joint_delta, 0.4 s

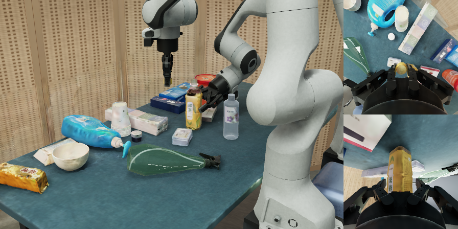R joints 13 25 -6 -131 100 123 -17, 532 -26 92, 25 85 -47, -96 29 0, 85. L joints -17 12 1 -113 0 125 -101, 568 84 217, -1 1 -100, 64 -77 -2, 30. Camera -382 1086 654, 63 -68 -38, -73 -68 0

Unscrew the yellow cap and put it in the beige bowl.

R481427471460438474538501 L607497533437485568926471
